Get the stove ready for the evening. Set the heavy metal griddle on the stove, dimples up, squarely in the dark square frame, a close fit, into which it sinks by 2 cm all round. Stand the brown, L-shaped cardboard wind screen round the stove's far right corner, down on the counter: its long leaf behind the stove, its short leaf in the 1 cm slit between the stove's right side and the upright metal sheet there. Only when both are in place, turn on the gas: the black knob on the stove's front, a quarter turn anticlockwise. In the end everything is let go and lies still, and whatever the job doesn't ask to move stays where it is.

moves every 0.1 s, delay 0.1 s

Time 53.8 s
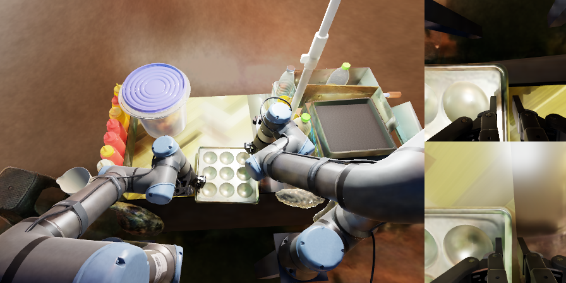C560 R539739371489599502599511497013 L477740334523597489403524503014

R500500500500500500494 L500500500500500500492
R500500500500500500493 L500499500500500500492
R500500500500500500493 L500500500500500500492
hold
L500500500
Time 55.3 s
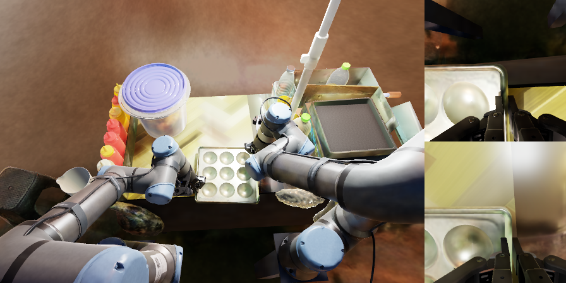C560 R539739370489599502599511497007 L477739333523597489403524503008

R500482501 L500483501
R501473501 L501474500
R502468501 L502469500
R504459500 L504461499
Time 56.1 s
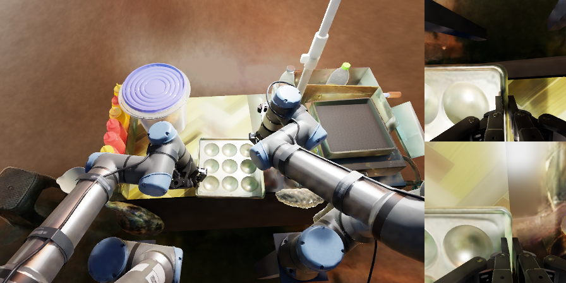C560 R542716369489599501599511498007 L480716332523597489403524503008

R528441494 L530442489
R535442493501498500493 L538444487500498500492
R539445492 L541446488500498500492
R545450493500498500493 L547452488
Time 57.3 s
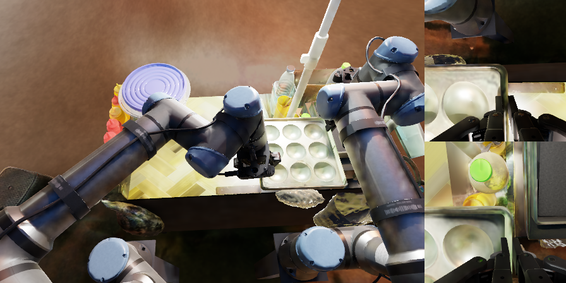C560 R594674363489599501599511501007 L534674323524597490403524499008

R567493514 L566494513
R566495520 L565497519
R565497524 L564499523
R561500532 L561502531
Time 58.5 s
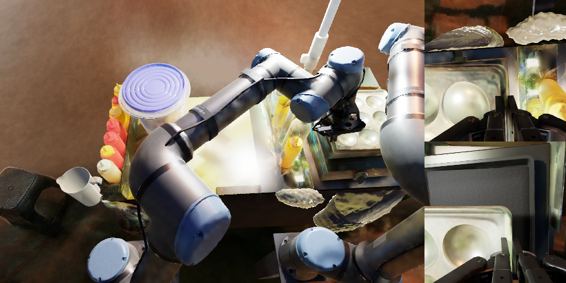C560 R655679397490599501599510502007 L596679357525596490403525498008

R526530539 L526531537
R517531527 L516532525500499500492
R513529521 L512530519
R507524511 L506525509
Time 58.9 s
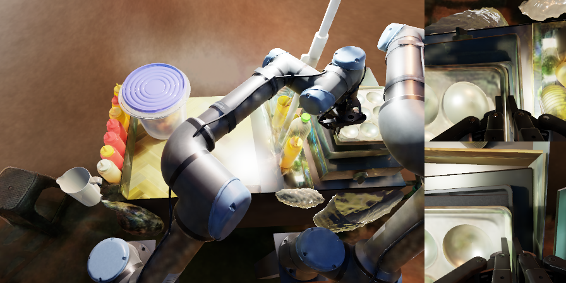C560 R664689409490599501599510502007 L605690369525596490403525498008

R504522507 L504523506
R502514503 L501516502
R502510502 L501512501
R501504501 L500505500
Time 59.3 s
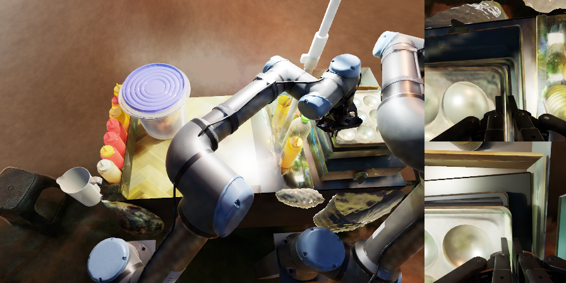C560 R666697411490600501599510502007 L606697371525596490403525498008

R501502501 L500502500
hold
R501499502
R501499501
R501499501
R501498501
R501498501
R501498501
R501498501
R501498501
R501498501
R501498501
R501500502 L500502500
R501502502 L500503500
R501506502500499500493 L501508500
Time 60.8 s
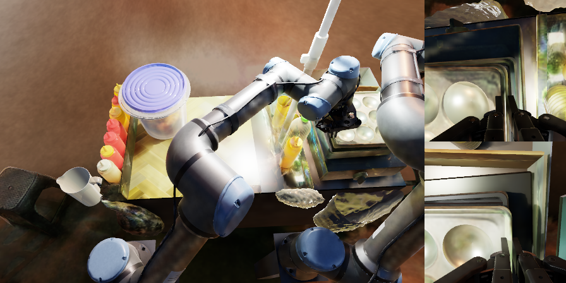C560 R666698411490599501599510502007 L606699371525596490403525498008

R501510502 L501511500
R501511502 L501513500
R501510501 L501511499
R501509501 L501510499
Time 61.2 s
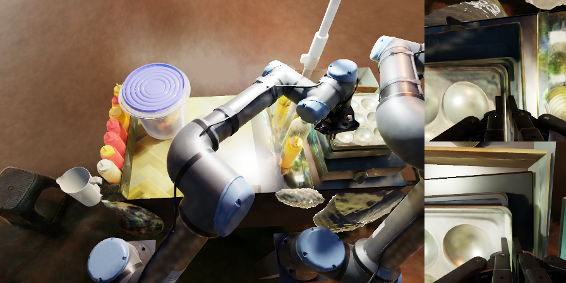C560 R666701411490599500599510503007 L606702371525596490403525498008

R501509501 L501510499
R501509501 L500510500
R501509501 L500510500
R501507501 L500508500
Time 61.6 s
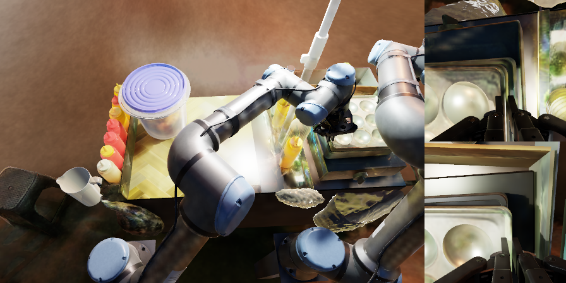C560 R666705411490599500599510503007 L606706371525596490403525498008

R501505502 L500507500
R501502501 L500503500
L500502500
hold
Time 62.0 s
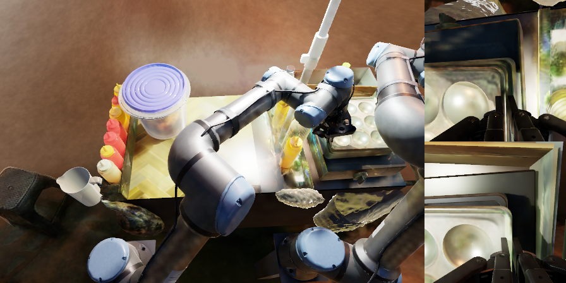C560 R666707411490599500599510503007 L606708371525596490403525498008

R501499502
R501499502
R501499502
R501498502
R501498502
R501498502
R501498502
R501498502
R501498502
R501498502
R501498502501500499514 L500500500500500500514
R501498501501500499512 L500500500500500500511
R501498501501500499512 L500500500500500500511
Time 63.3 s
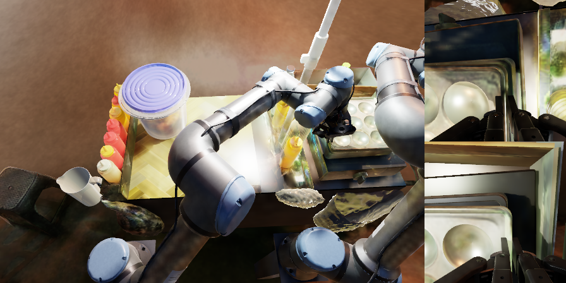C560 R666707411490600500599510503011 L606708371525596490403525498013

R499499500
hold
hold
hold
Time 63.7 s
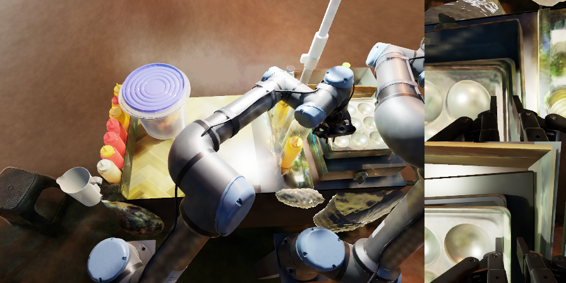C560 R666706412491600501600509503019 L606708371525596490403525498019

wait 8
R500494501 L500495499
R501488502 L501490499
R501471502500499499500 L501475498
R502460502 L501463498
R500444487500501501500 L499446495
R498439473499503504500 L498437492
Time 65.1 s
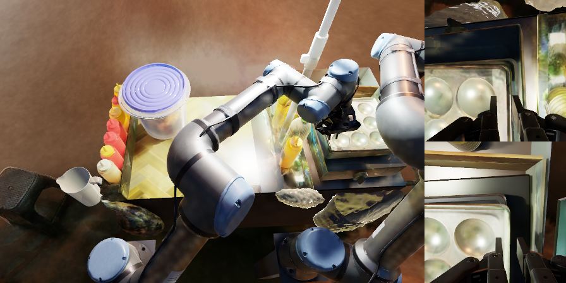C560 R666696412491600501600509504019 L606699370525596490403525498019

R491447446498508511500 L486430478
R487460433496512516500 L474431467
R480478420495517522500 L454452451
R476484421495519524500 L443473445
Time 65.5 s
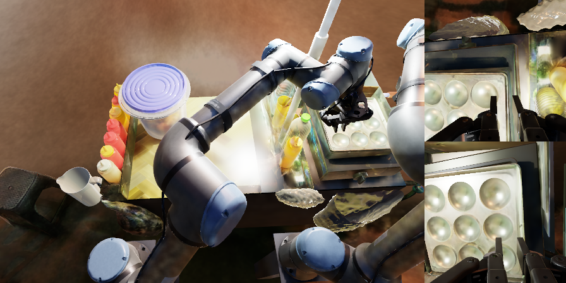C560 R662679393477597500597523493019 L600676362525596490403525498019

R468493421496522527500 L428492448
R464495423496524528500 L422493459
R459499429496528531500 L415497476
R458499434496531533500 L413497484
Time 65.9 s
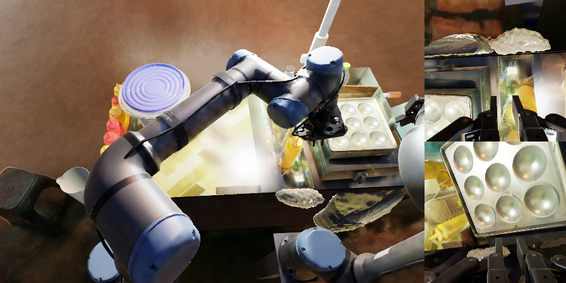C560 R649676366446584507578553467019 L574672346525596490403525498019

R459502445496533534500 L411498493
R463503453497533534500 L411498494
R470506466497534533500 L418499496
R476508472498535533500 L425499496
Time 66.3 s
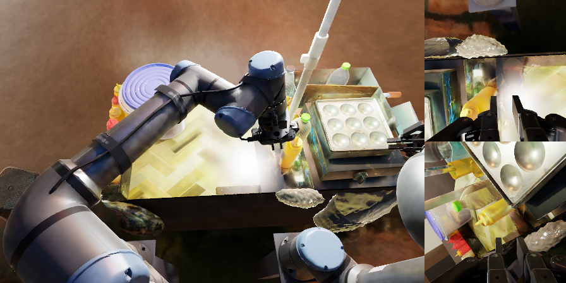C560 R634676347424556532531575442019 L542671344525596490403525498019

R485513481497535533505 L441500497
R492518485498534533505 L451500498
R502526490497534533506 L469500499
R508532492496534533500 L478499499
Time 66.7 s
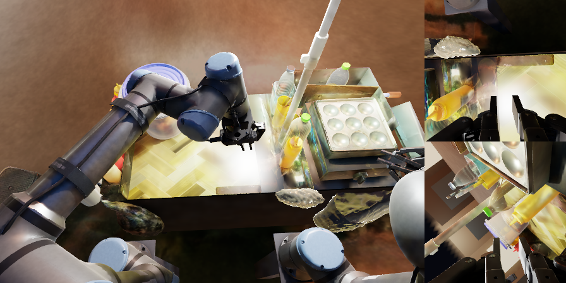C560 R628681340428525565472575440024 L521671344525596490403525498019

R516544495495534534500 L491500499
R520552496495533535500 L496500499
R522565495494531535500
R522571493493529535500
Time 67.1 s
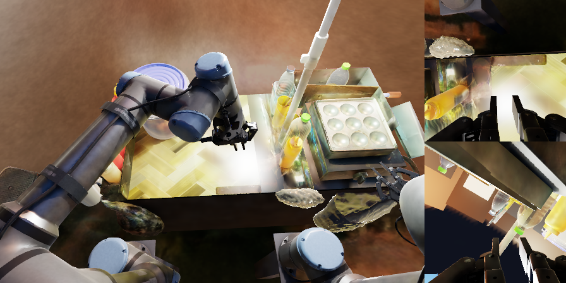C560 R634697338456503590423550461025 L517671344525596490403525498019

R517571491493525531500
R512565491493521527500
R506552491494516520500
R503543492495512517500
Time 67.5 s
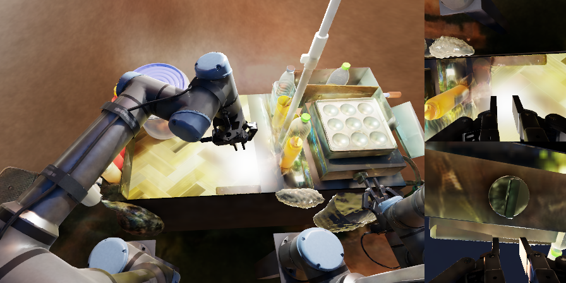C560 R639721335485498599402515485025 L517671344525596490403525498019

R501528493497508511500
R501519495498505508500
R501508497499503503500
R500504499
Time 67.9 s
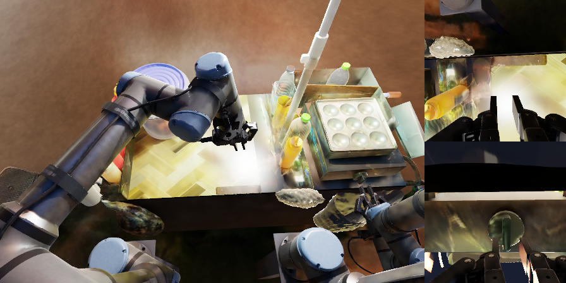C560 R640731333495500600400501495025 L517671344525596490403525498019

hold
hold
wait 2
R500501504500500498500
R500501508501500495500
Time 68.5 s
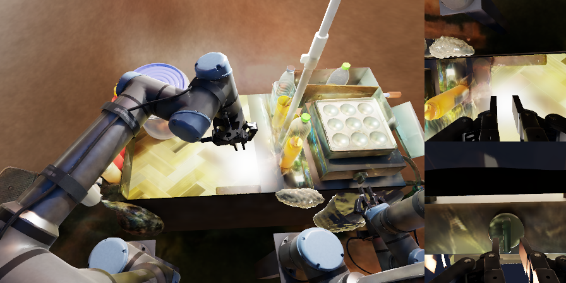C560 R640732333496500600400500496025 L517671344525596490403525498019

R500500513501500494500
R499500515501500494500
R499500514
R499500511
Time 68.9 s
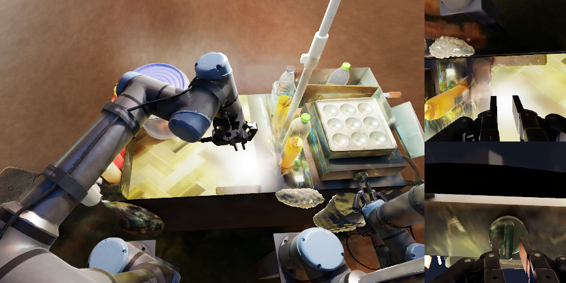C560 R640732337496500600400507496025 L517671344525596490403525498019

R499500506
R499500502
hold
hold
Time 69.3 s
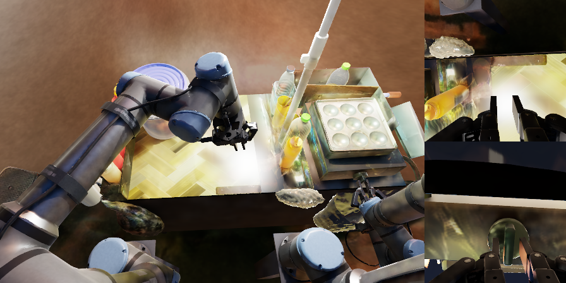C560 R639732339496500600400508496025 L517671344525596490403525498019

R500499500500500496500
R500499500500500492500
R500499500501500481500
R501500500502500472500
R501500500503500464500
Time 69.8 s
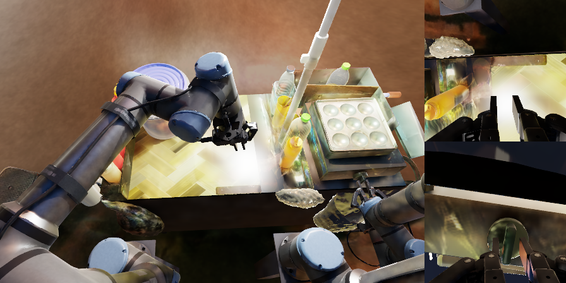C560 R639732339496500600403522496025 L517671344525596490403525498019

R501500500504500461500
R500500500504500460500
R500500500504500460500
R500500500503500460500
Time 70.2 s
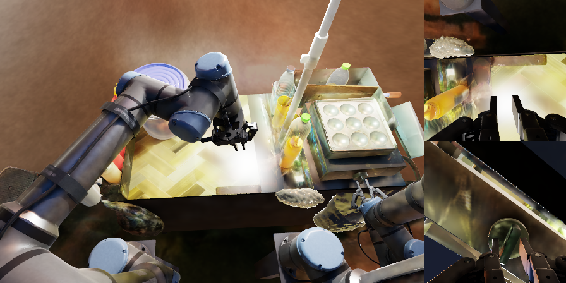C560 R639732339496500600424565497025 L517671344525596490403525498019

R500500500503500460500
R500500500503500459500
R500499500504500460500
R500499500504500460500
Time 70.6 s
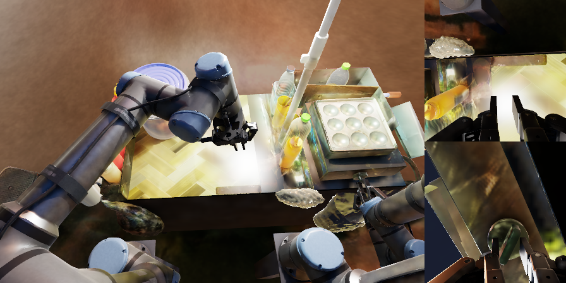C560 R639732339496500600466594499025 L517671344525596490403525498019

R500499500503500460500
R501500500503500462500
R501500501503500464500
R501500501503500474500
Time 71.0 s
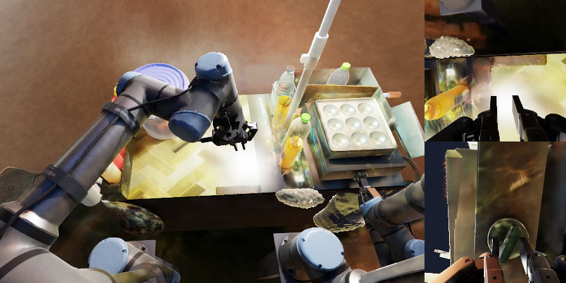C560 R639732339496500600514599500025 L517671344525596490403525498019

R500500500501500482500
R500500500500500493500
R500499500500500497500
hold
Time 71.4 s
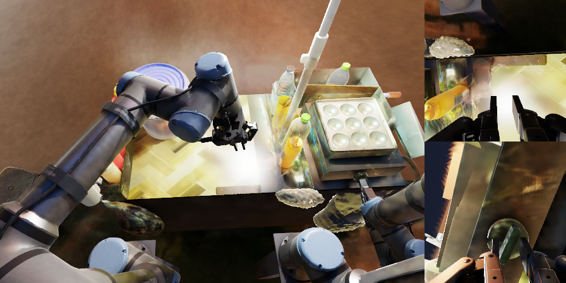C560 R639732339496500600534594501025 L517671344525596490403525498019

hold
hold
hold
R501500496
R501500493
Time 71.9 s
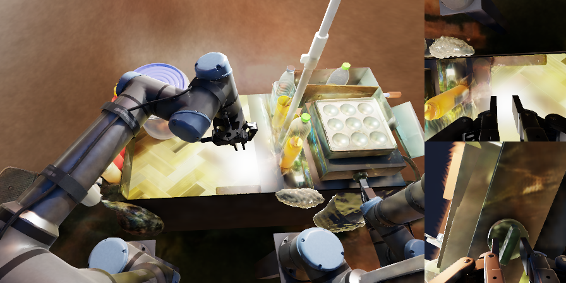C560 R639732339496500600534594501025 L517671344525596490403525498019

R502500484500500500526
R502500479500500500527
R502500479500500500540
R501501485500500500526
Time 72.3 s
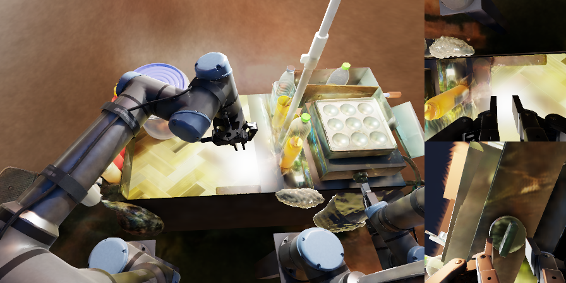C560 R640731334496500600534594502045 L517671344525596490403525498019

R500501493500500500514
R500501497
hold
hold
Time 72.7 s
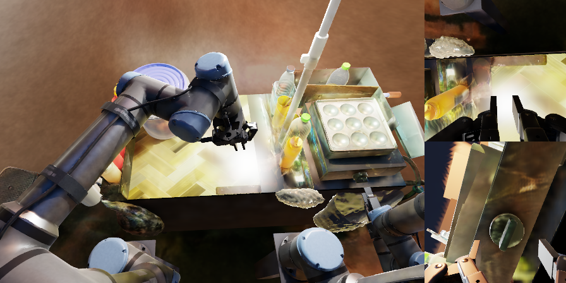C560 R640732331496500600535594502065 L517671344525596490403525498019

hold
hold
hold
hold
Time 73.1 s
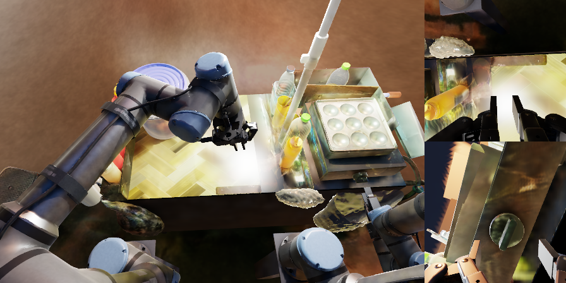C560 R640732331496500600535594502065 L517671344525596490403525498019

hold
hold
hold
hold
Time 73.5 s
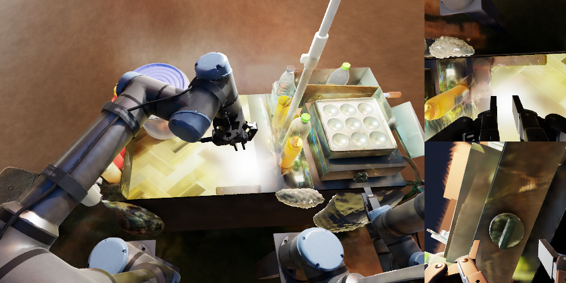C560 R640732331496500600535594502065 L517671344525596490403525498019

hold
hold
hold
hold
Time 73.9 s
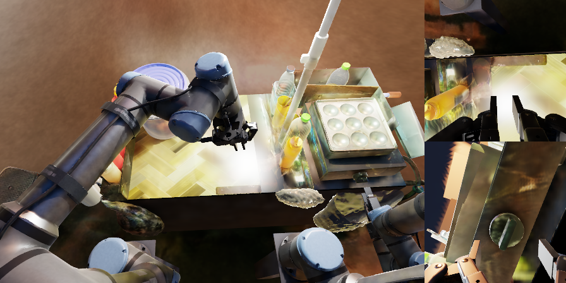C560 R640732331496500600535594502065 L517671344525596490403525498019

done
